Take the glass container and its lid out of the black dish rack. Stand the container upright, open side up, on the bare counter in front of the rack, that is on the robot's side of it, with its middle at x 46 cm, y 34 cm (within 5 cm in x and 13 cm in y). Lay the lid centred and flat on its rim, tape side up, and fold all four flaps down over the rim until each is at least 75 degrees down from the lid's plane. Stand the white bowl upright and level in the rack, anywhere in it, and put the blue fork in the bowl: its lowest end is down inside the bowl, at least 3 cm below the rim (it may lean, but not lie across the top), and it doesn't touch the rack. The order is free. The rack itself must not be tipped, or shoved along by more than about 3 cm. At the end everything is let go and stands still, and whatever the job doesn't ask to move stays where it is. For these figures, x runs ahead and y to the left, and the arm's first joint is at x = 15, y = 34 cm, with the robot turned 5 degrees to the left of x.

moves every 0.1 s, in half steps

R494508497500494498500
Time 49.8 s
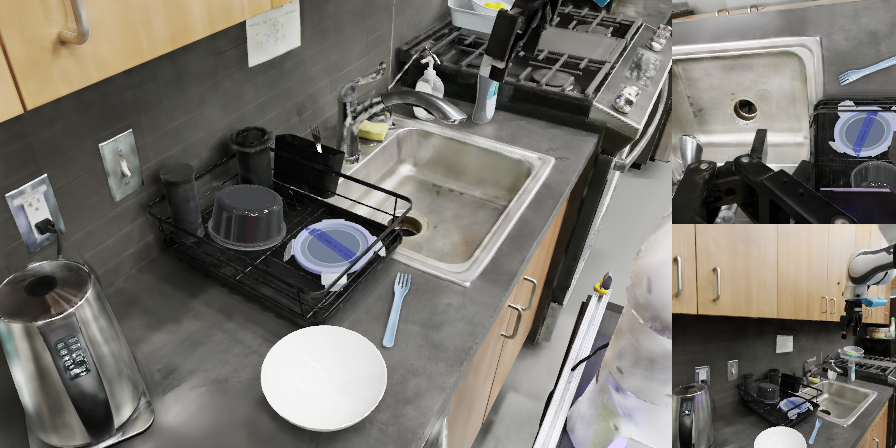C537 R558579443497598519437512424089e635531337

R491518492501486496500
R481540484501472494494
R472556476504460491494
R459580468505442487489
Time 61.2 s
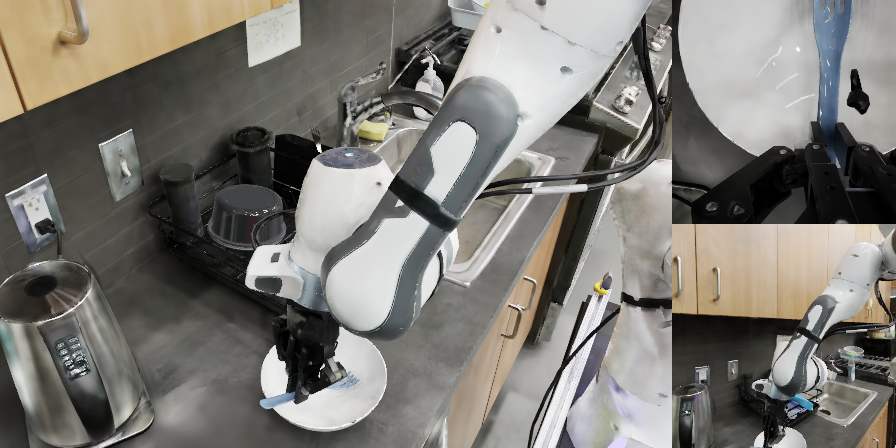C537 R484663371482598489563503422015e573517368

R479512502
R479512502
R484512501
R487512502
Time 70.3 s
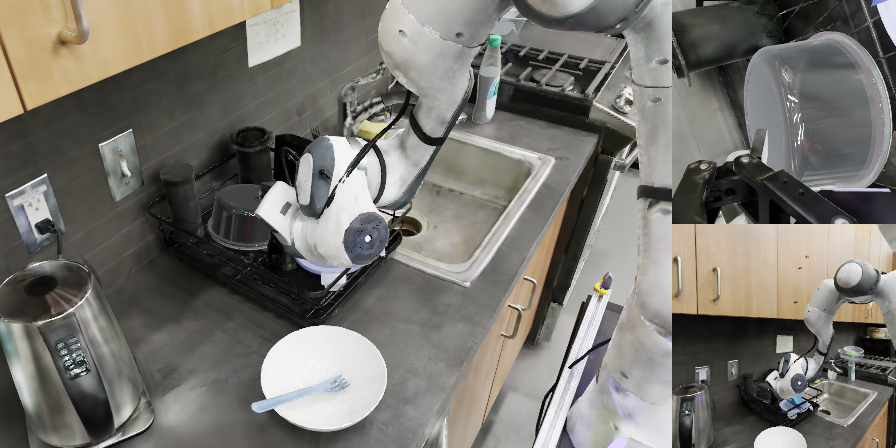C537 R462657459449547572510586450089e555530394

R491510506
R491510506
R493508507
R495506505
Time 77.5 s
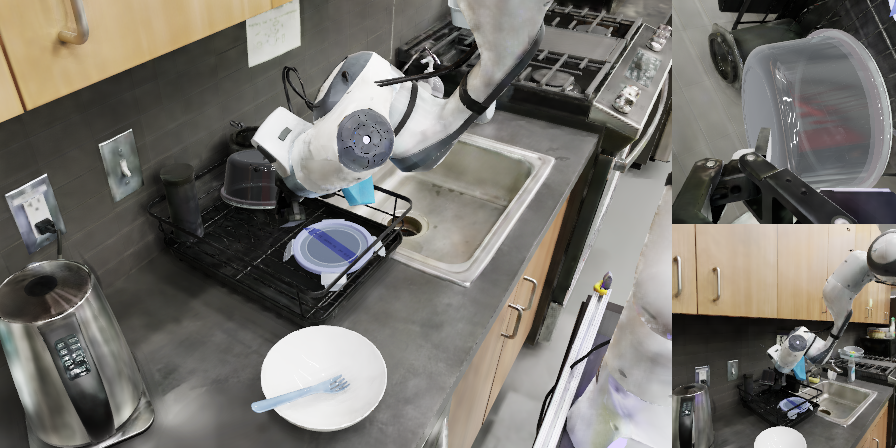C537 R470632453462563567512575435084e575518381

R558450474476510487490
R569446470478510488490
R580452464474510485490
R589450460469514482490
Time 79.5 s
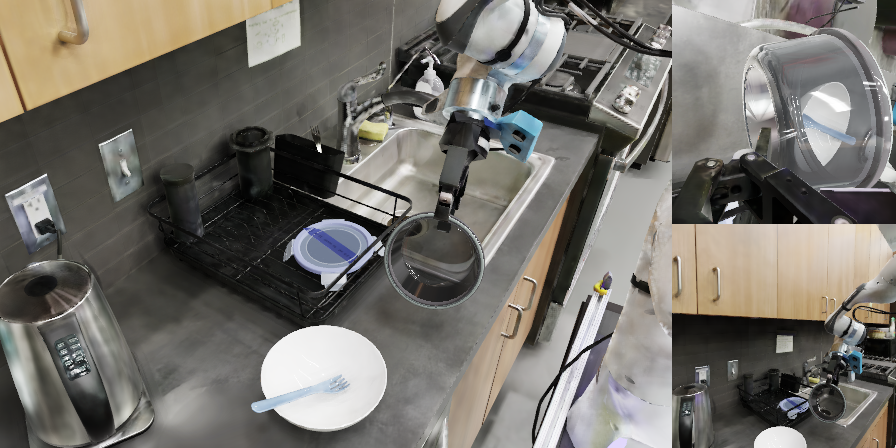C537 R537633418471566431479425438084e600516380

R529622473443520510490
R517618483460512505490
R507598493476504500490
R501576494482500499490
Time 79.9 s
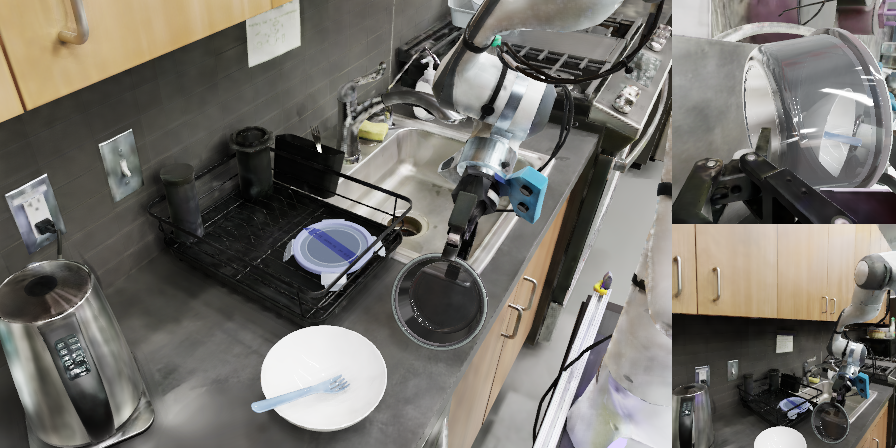C537 R540652416463553423478415452084e576521394

R497546493486498497490
R497524493488500500490
R497504493488502500490
R499498492492504501490
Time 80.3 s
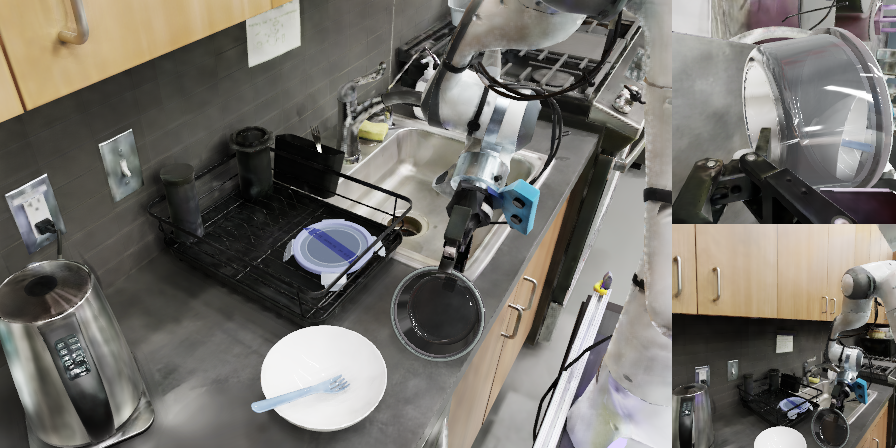C537 R540657417465551421478414454084e568526399

R500498490492504501490
R500498490492504501490
R500498490492504501490
R498498489492504501490
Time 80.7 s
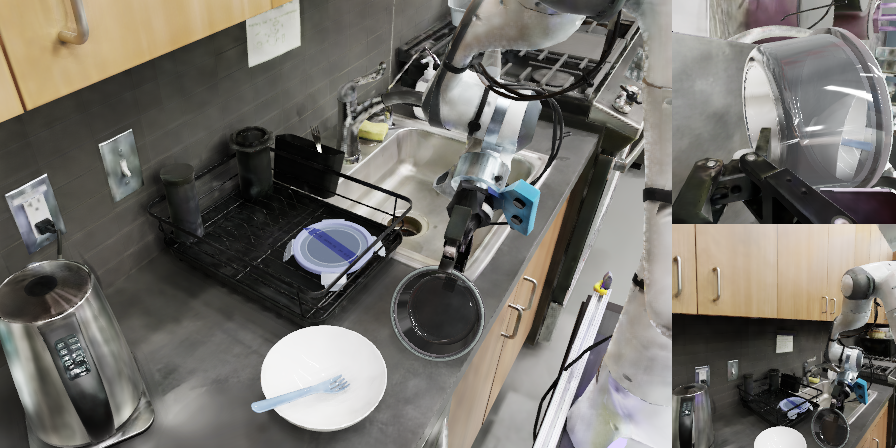C537 R540657417464551421478414455084e568526399

R498498489494502501490
R500498490
R502498490
R501496492
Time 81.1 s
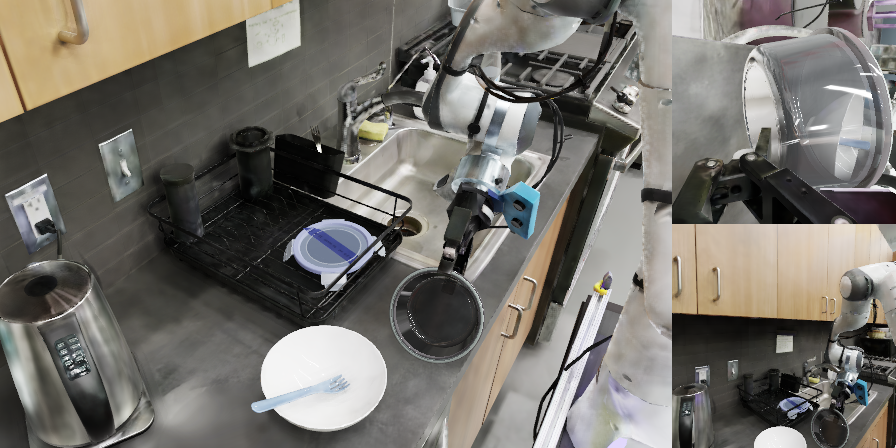C537 R540657416464549420478413457084e567527400

R501496496
R500496498
R502496498
R502496498
R502496498
R502496498
R502496498
R502496498
R502496498
R502496498
R502496498500500500514
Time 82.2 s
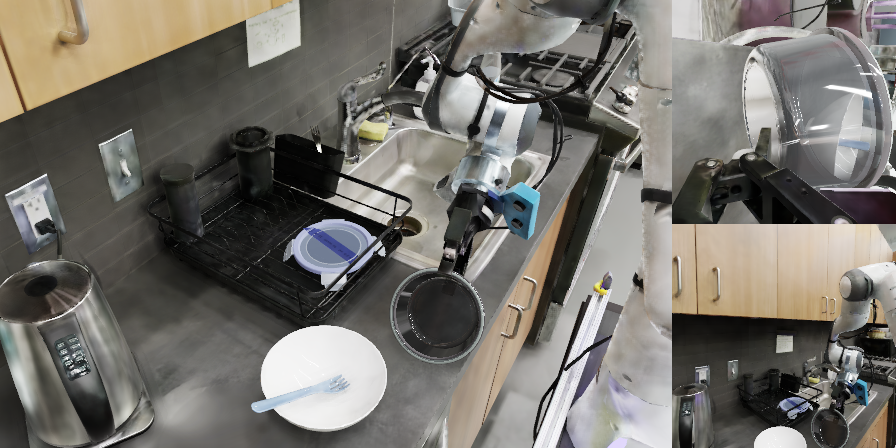C537 R540657416464548420478413457084e567527400

R500496498500500500505
R500496498500500500505
hold
R504502503
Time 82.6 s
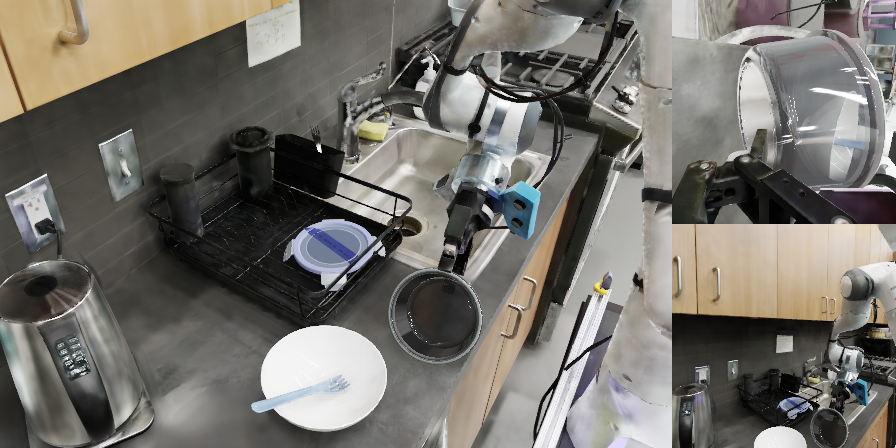C537 R539656415463547420479412458089e567527400

R504504501
R504506501
R504506501
R504506501
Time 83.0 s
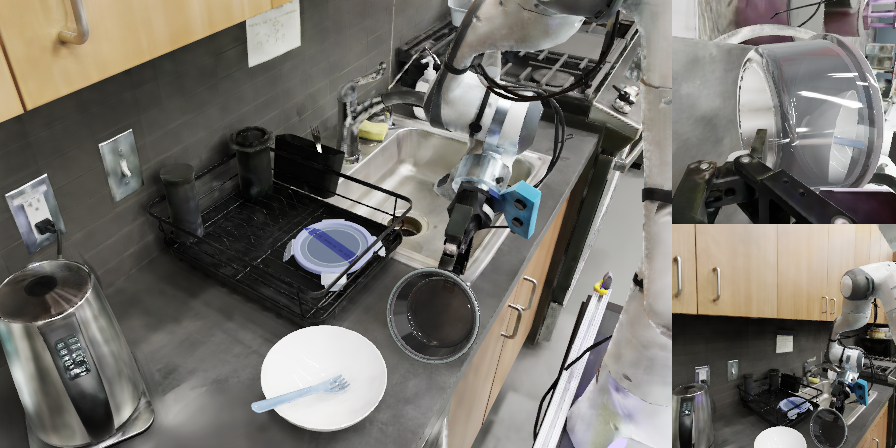C537 R540656415463547420479412458089e567526400

R504506501
R504506501
R506514511
R510520522
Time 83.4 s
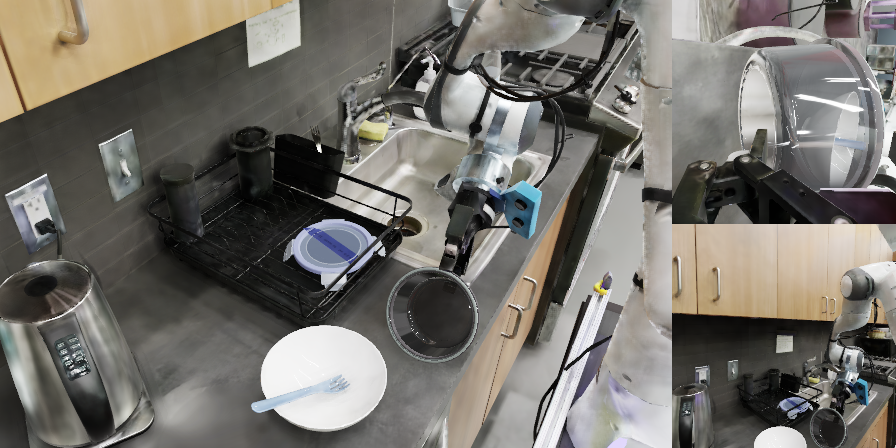C537 R540656415463548420478412457089e567527400

R513530529
R514540535
R511550537
R510558534
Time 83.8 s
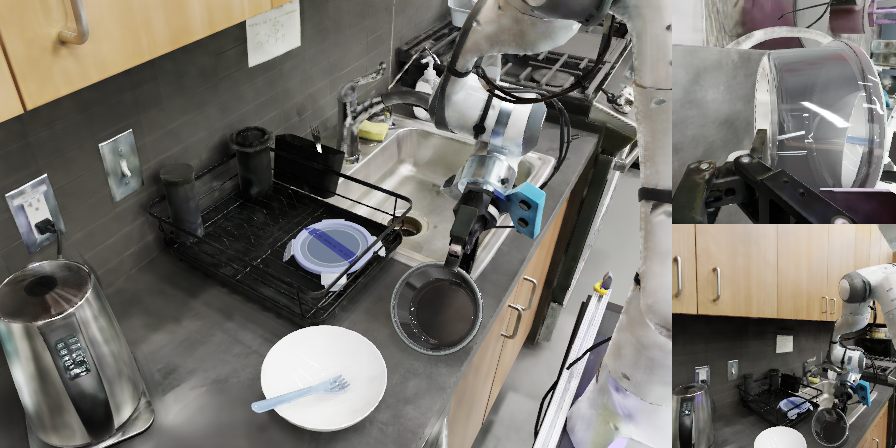C537 R543659419463549421476413457089e566529402

R505560529
R499560526
R492556523
R488552520
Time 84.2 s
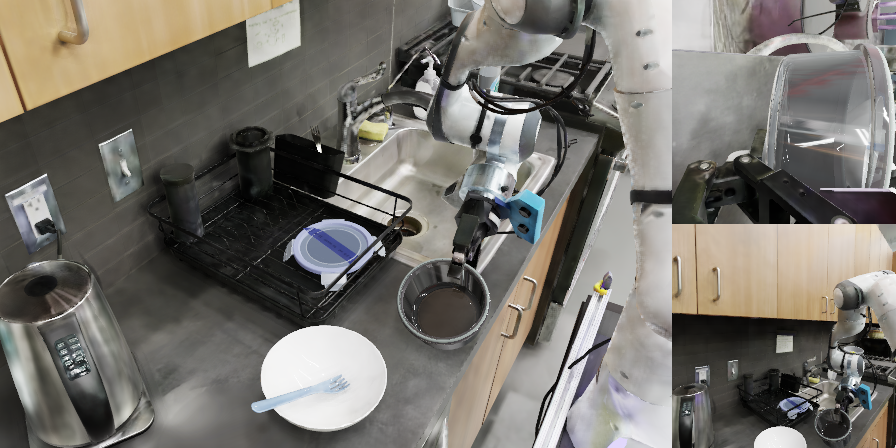C537 R545664421465550421476413457089e562533407

R488544522
R489538526
R494530533
R496522542499502506500
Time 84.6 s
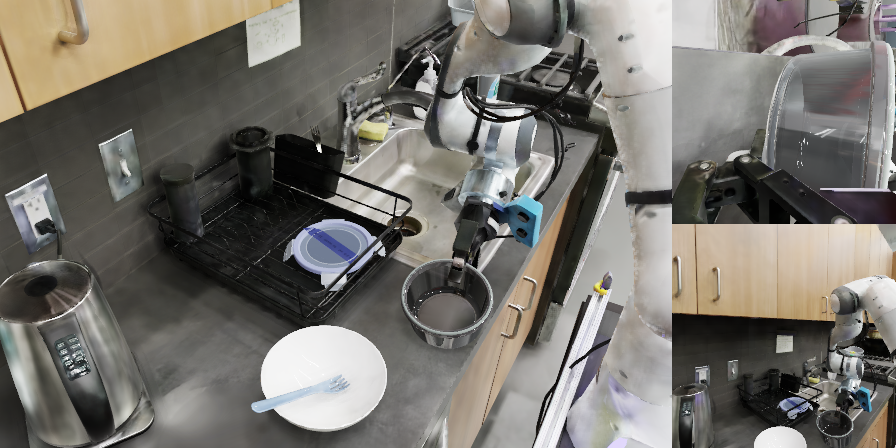C537 R546669423466550420475414456089e560536410

R502516553499502506500
R507512562499502508500
R509490563497500507500
R511470559495498507500
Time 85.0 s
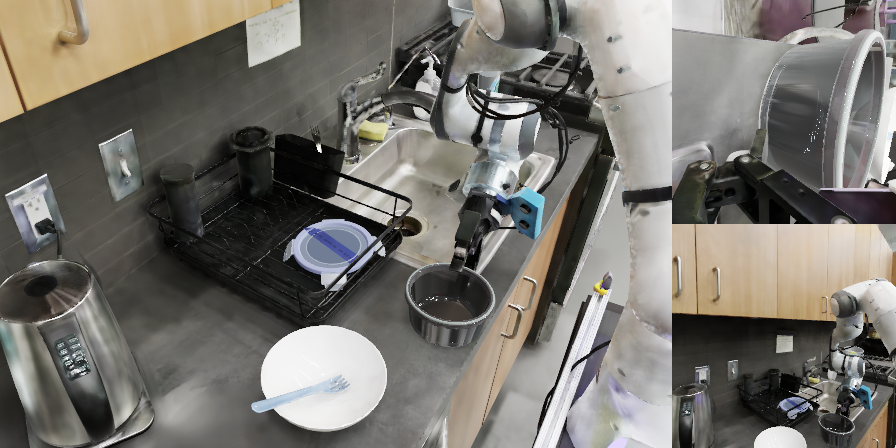C537 R548668431463551422475414456089e561538413

R510434545495496505500
R506404532495496503500
R500402520
R494410511
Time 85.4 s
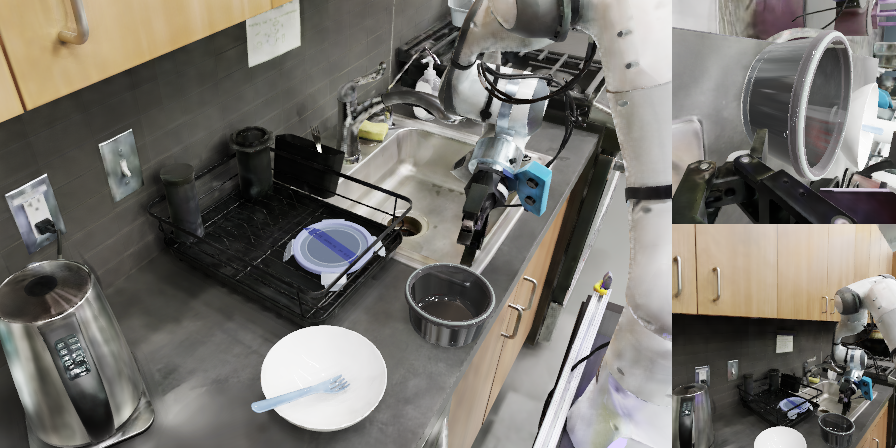C537 R551658436463550421476413456089e565535412

R491438504
R490464498
R493486495
R494496491
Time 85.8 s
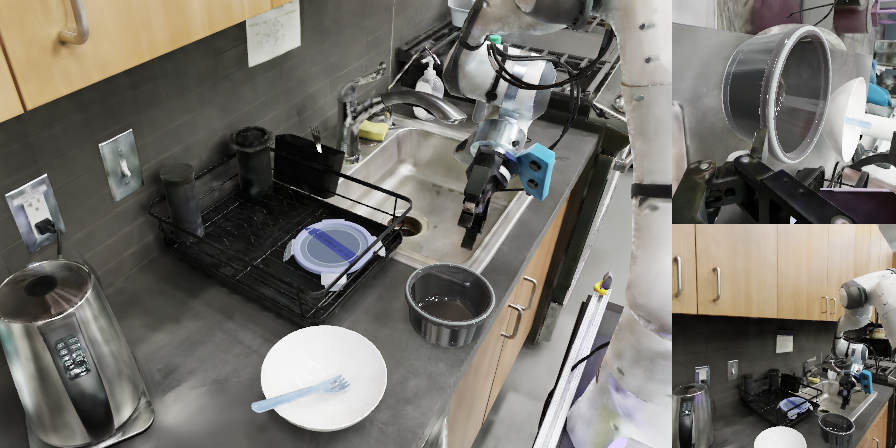C537 R550652437463550422477413456089e568531409

R494498489
R494498491
R495500493
R496502497
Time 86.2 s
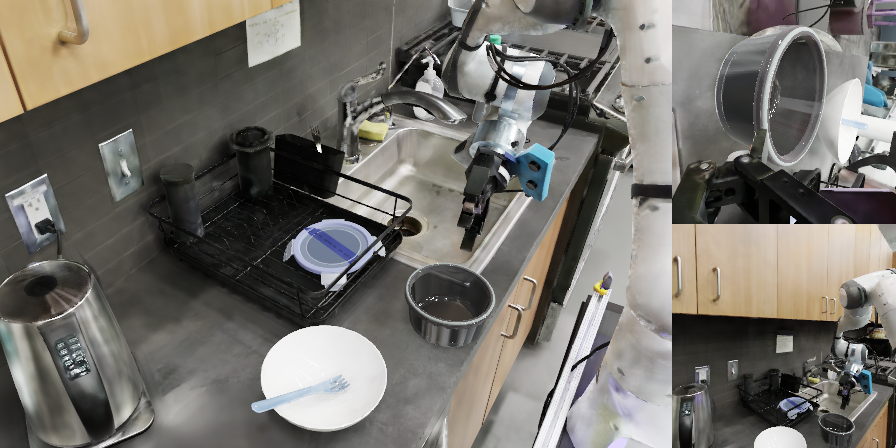C537 R550651436463549421477413457089e568531409

R498504500
R500504502
R502504502
R501504504
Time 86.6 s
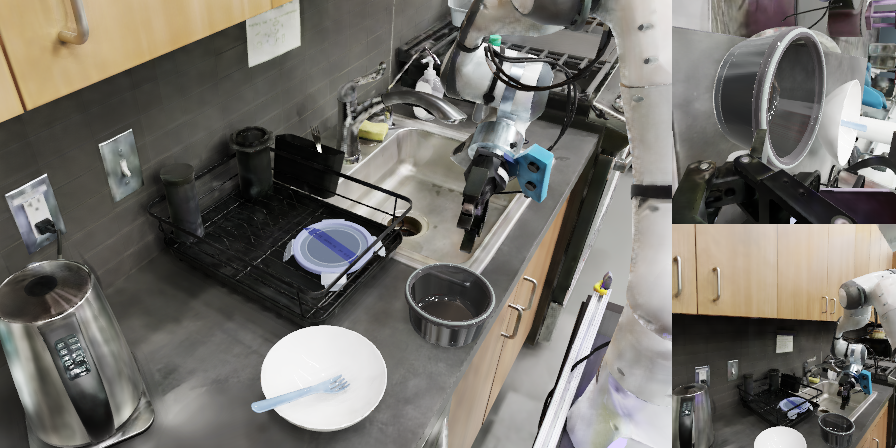C537 R550652436464548420477413457089e567532409

R499502504
R499500506
R499500506
R499498506
R499500504
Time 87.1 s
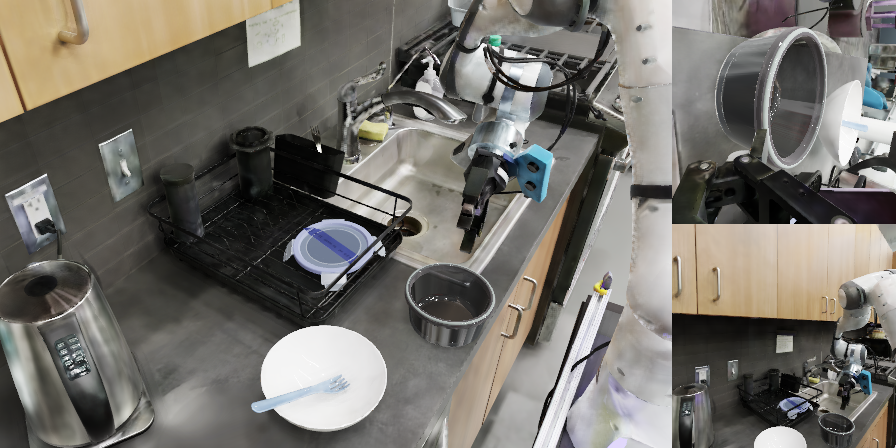C537 R550652436464549420477413457089e567532409

hold
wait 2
R493494497507502497500
R483490495513504494500
R466478488527508487500
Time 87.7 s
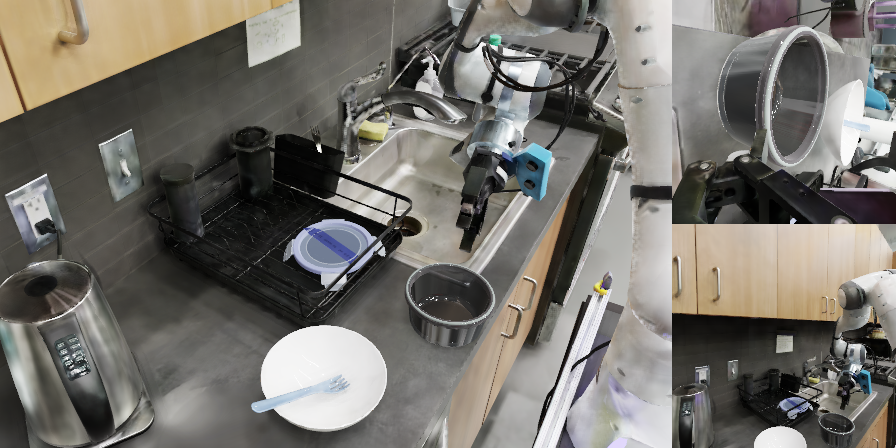C537 R549652437465551421475414456089e568531407

R449466478541512479500
R426446460556518472500
R411428445567522468500
R386422436575526469488
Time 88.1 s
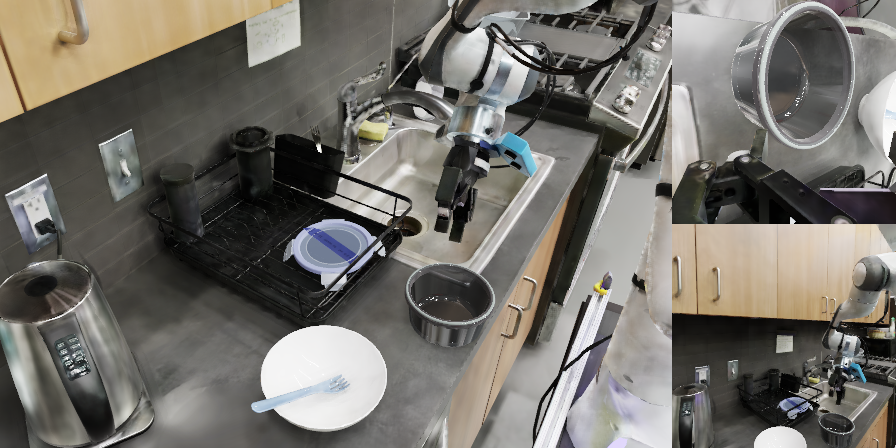C537 R542651436477575438455436438088e579520392

R359416439581526479488
R346422455577524490473
R356442465569524492483
R380480478557522490467
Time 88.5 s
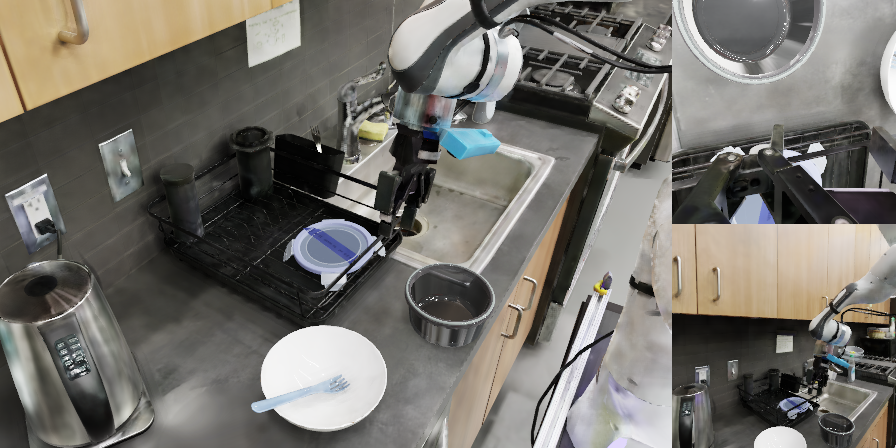C537 R519641431482594472442467425062e599515376

R394510490550520485476
R388532510542518479473
R377544526539516477483
R377554548529512477489
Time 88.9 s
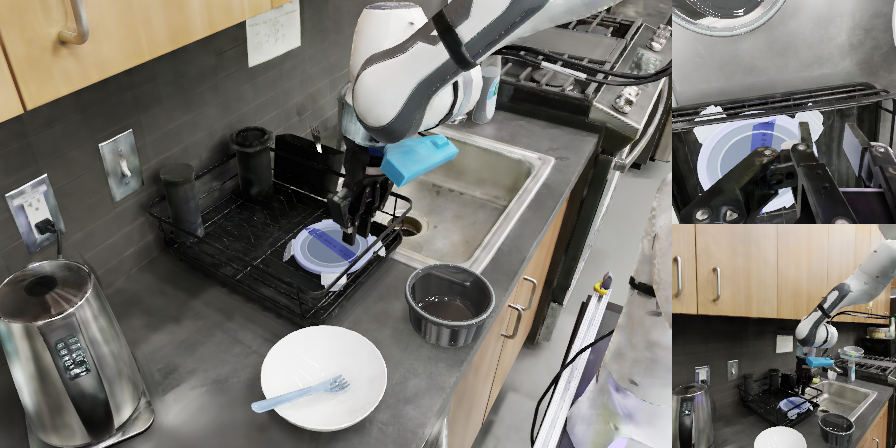C537 R503643430491599493434489426031e590515376

R380560567519510477500
R402556567512506482500
R424548559507504485500
R453532536504502489500
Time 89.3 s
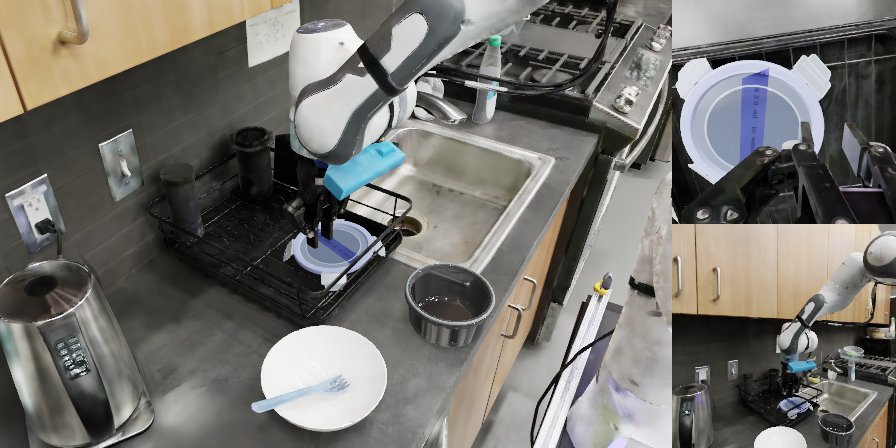C537 R490651438499600499431499428030e572519381

R472514517503502493500
R485500505
R493492497
R495492493
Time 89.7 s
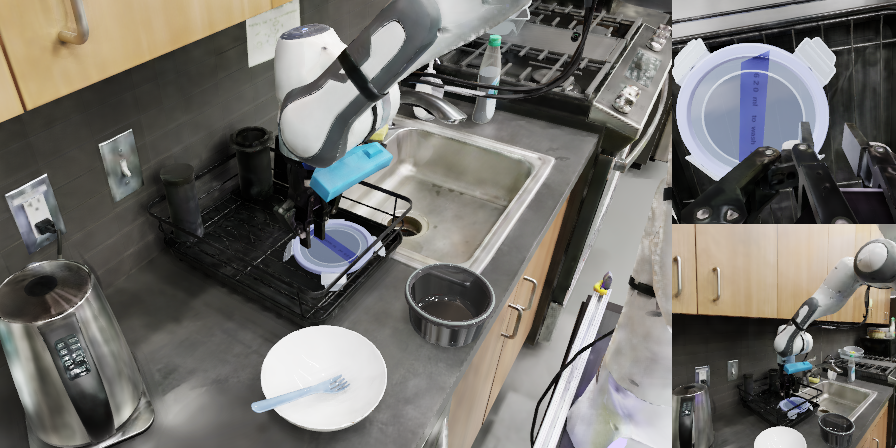C537 R488652441501600499430501429030e567521383

R497492493
R497494493
R499496494
R501496496
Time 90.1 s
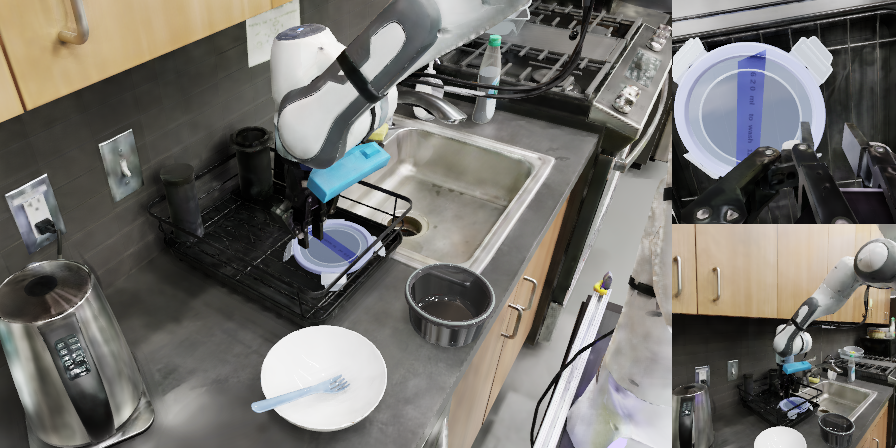C537 R487652440502600500430502428030e567521383

R502496498
R504496499
R504496499
R504496499
R504498499
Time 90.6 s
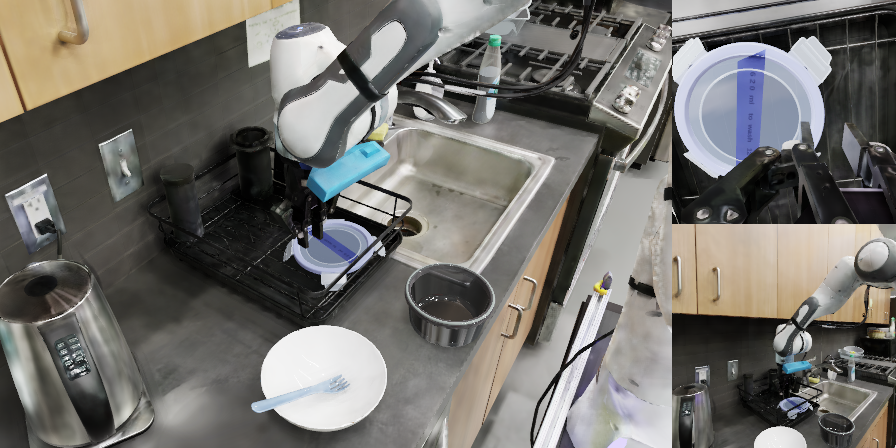C537 R487651440502600500430502428030e568521383

hold
R504502499
R504502499
R504502499
hold
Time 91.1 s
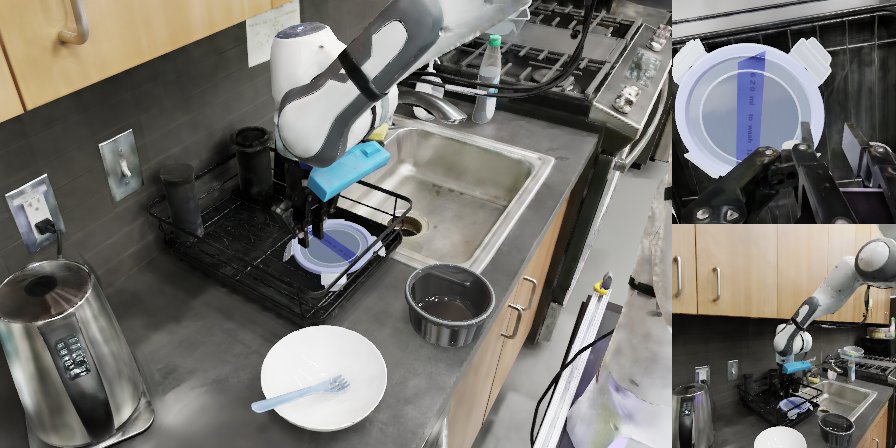C537 R487651440502600500430501428030e568521383

hold
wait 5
R493520505
R488538508502500498500
R482556511505500497500
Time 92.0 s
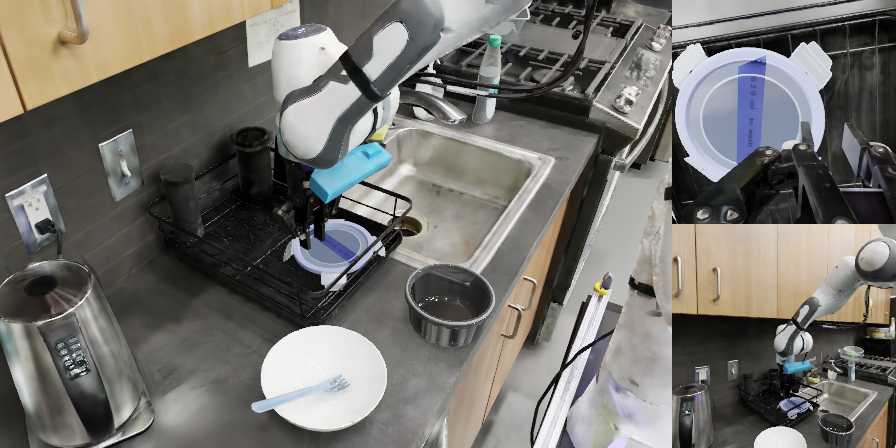C537 R488653439503600500430502428030e567521383

R475572514507502497500
R475574512505502497500
R474568509
R476558508
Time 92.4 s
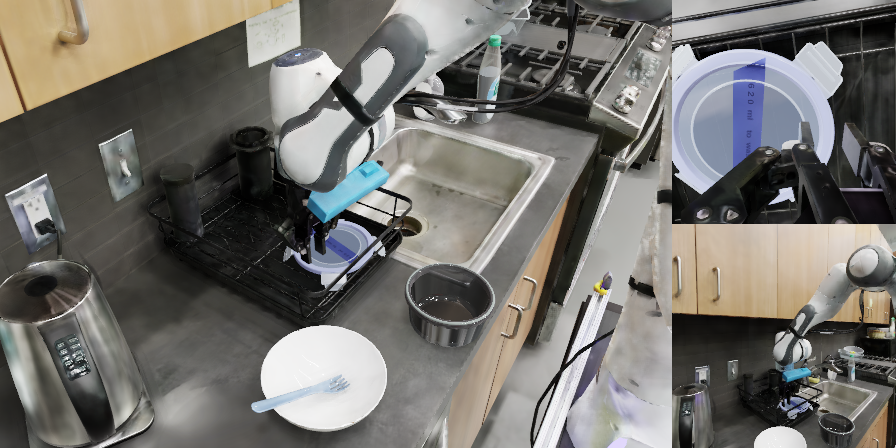C537 R488661440504600501430504429030e562523385

R474548509
R474534509
R474524507
R474518507
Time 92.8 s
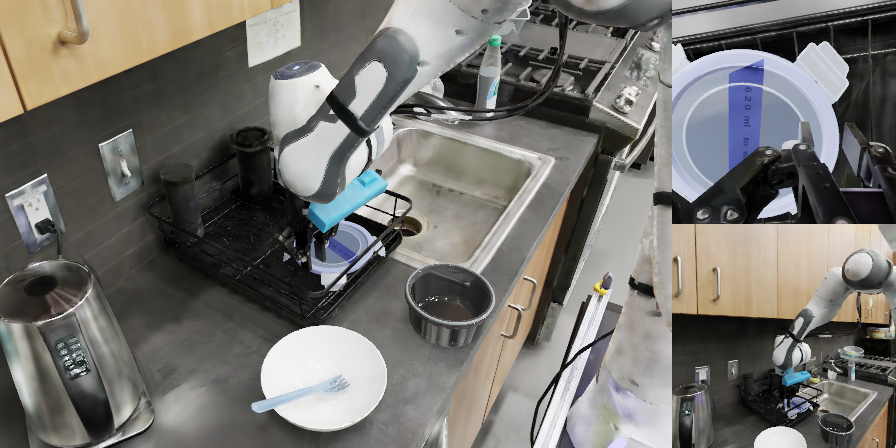C537 R488664440505600502430505429030e560525386

R474514507
R475514505
R475514505
R479514504
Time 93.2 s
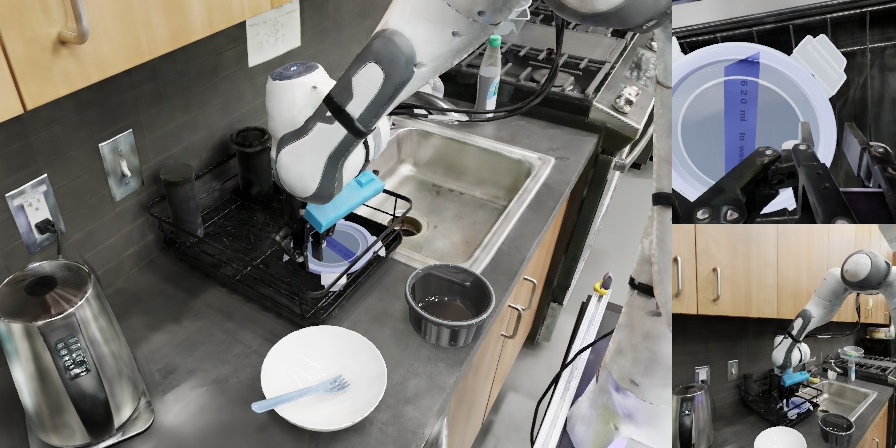C537 R486665441505600503430505429030e559525386

R485512503
R491508502
R496502499
hold
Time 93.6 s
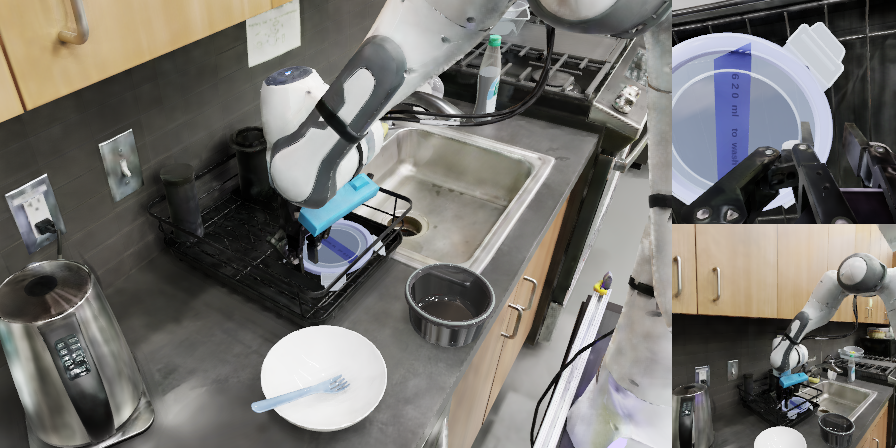C537 R485666441505600503430505429030e557527387

R501498496
R503498496
R502498498
R502498498
R502498498
R502498498
R502498498
R502498498
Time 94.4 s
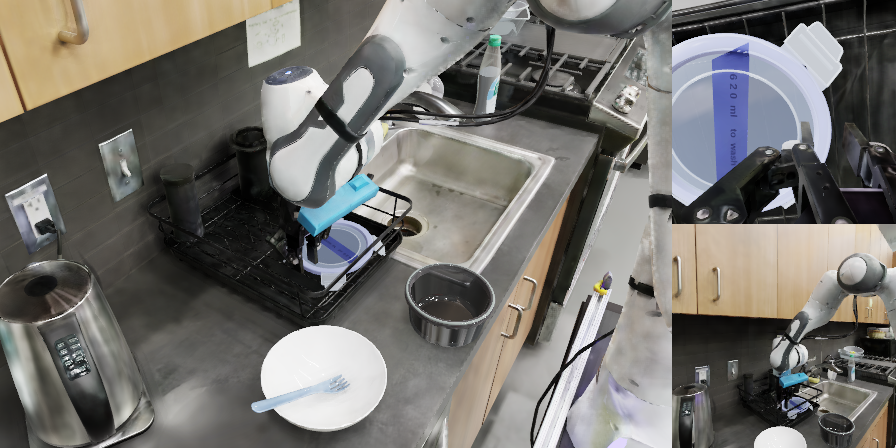C537 R484666441504600502429505429030e557527387

R502498498500498500470
R502498498500498500470
R502498498500498500473
R502498498500498500482
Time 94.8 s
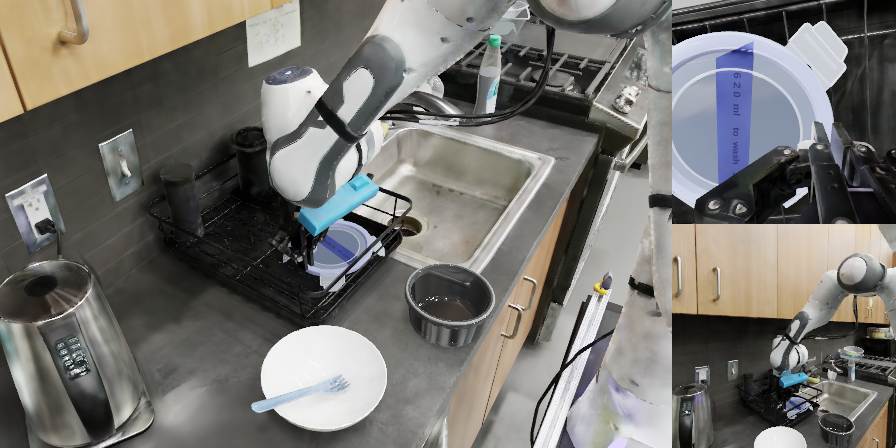C537 R484666441504600502430505429010e557527387

R502498498500500500489
R502498498500500500490
R502498498500500500490
R502498498
R502498498
R502498498
R502498498
R497482504502500502490
R490468508
R490438508510500512490
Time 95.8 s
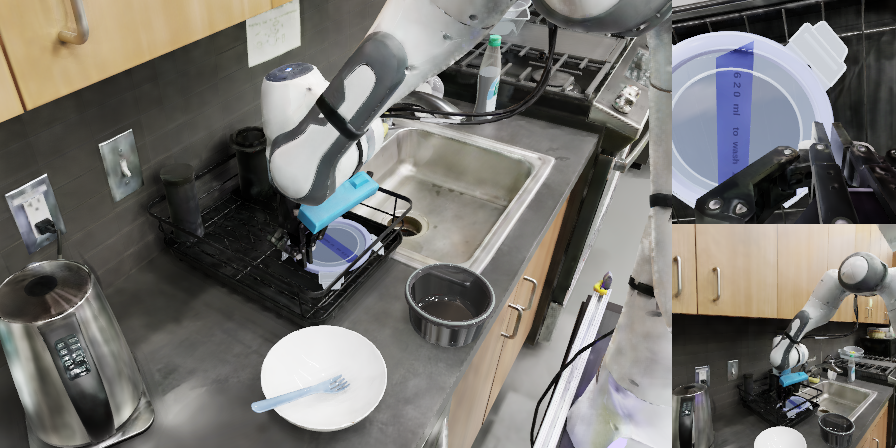C537 R484664442503600503430504429010e559526386

R493412507514502521490
R506382501516506525490
R521360494516510523490
R535348486512514521490
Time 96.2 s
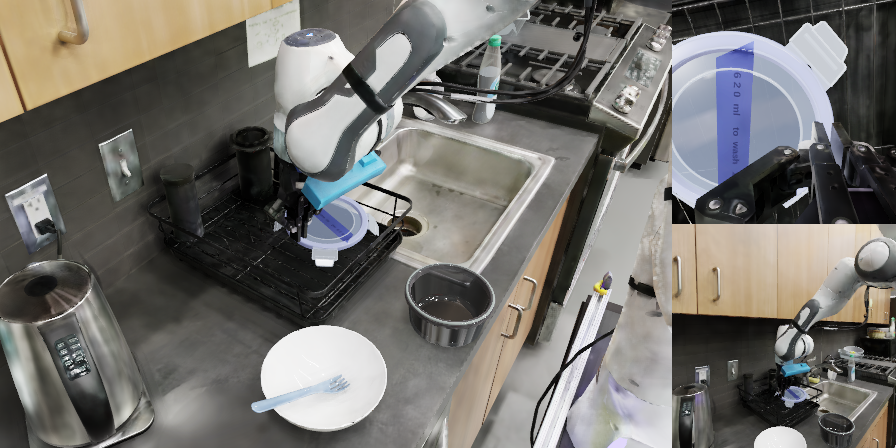C537 R482649442491599509428500430010e570520382

R542344479510518520490
R565382469504522513490
R587420459497524506490
R593452460494522499490
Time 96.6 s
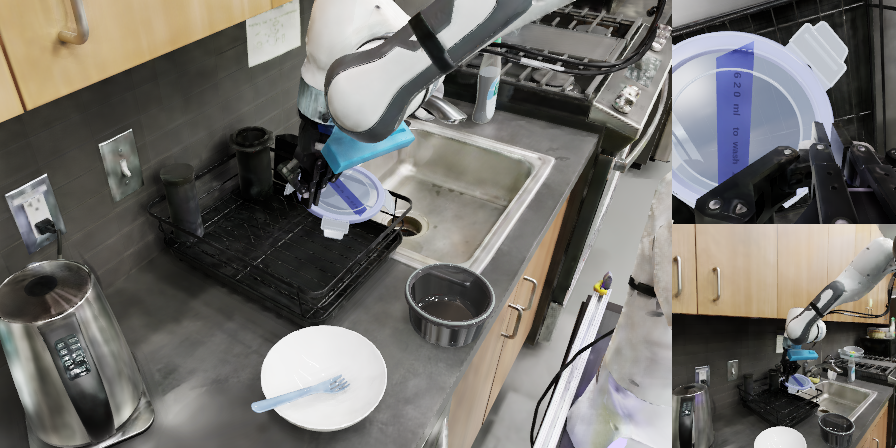C537 R488631438483598511422494437010e589515375

R597482461491522494490
R598500463490522490490
R602510466488522490490
R577508480492518490490
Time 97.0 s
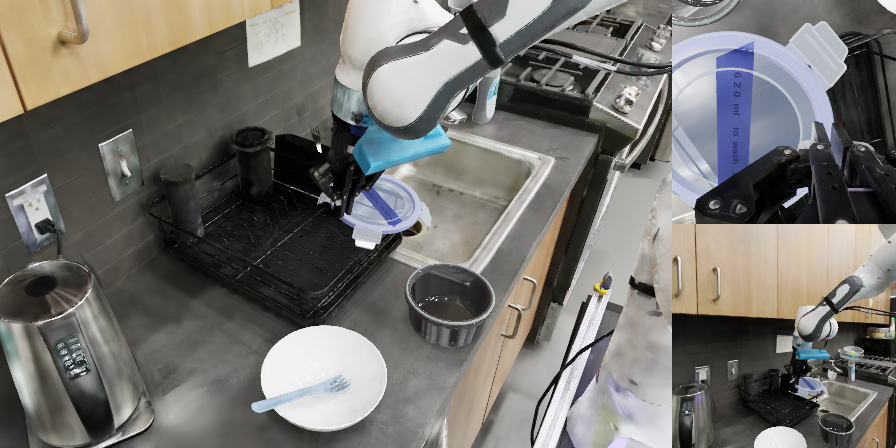C537 R501631431486599506417492445010e600514370

R573510477494516491490
R576516473494516491490
R584522467492518490490
R567514478495514493490
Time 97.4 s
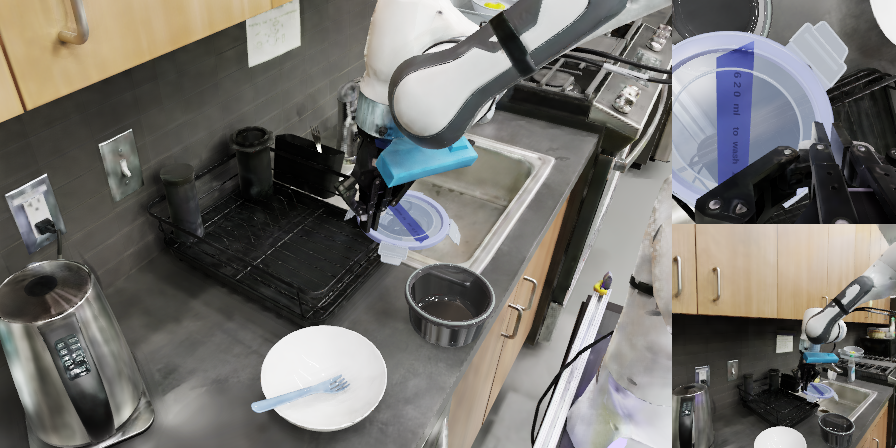C537 R511635426490599502414492450010e606515368

R568518476495514493490
R568524474496512491490
R573532469496512491490
R559524478498510491490
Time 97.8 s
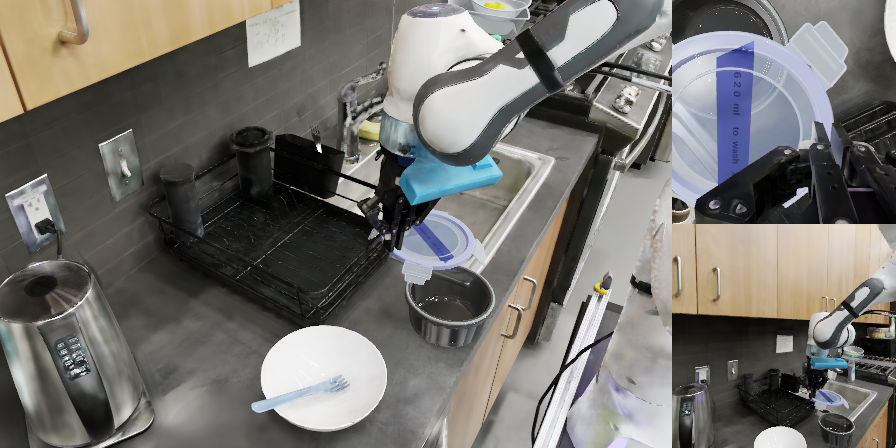C537 R520640420493600498412493454010e611516365

R550526485499510494490
R538528493501508496490
R531530500503508496490
R524530504505508497490
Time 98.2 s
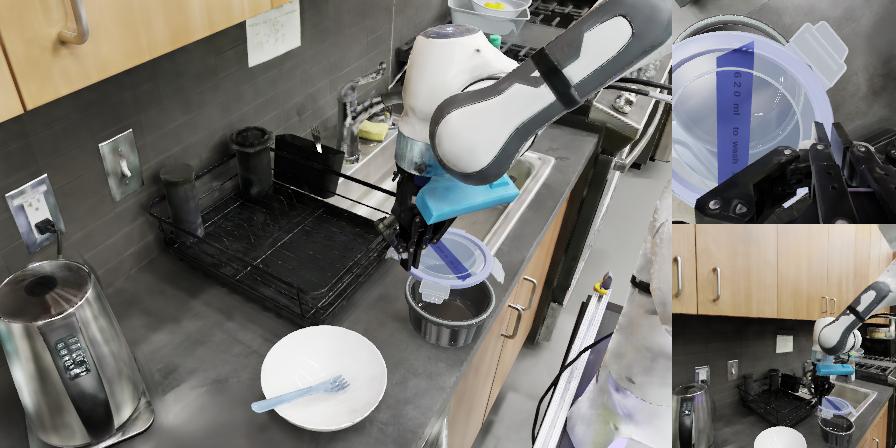C537 R526646416495600496411493456010e613516364

R519526508505506497490
R514516513505506497490
R507514518504506499490
R502514521506506499490
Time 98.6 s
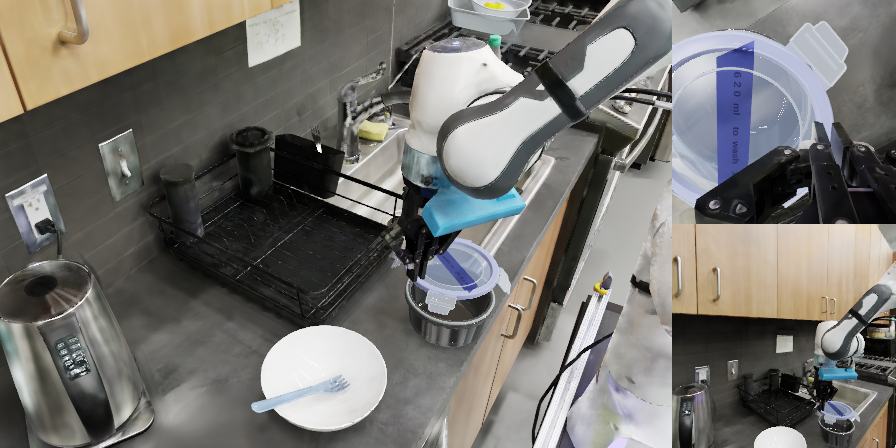C537 R528649414495600496410493456010e613516364

R502516523506504499490
R502520523505504497490
R502522525505504497490
R500518524505504497490
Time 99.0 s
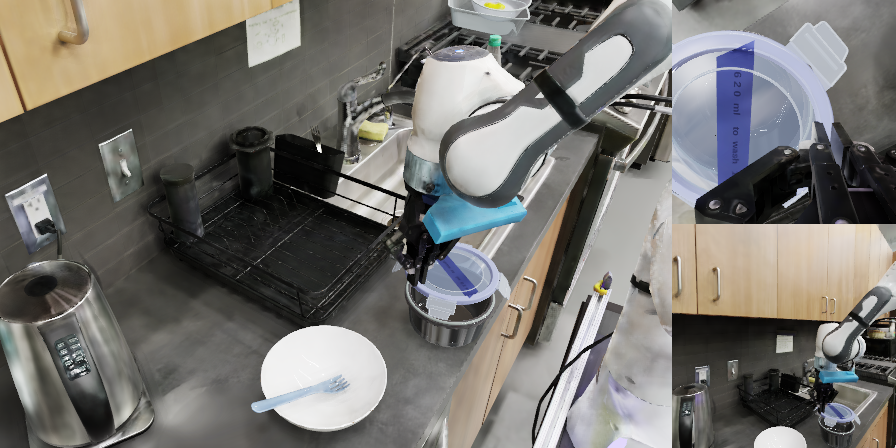C537 R528651414494600496410493457010e612516365

R500514524505504497490
R500508524505504497490
R498504524505504497490
R498502524505504497490
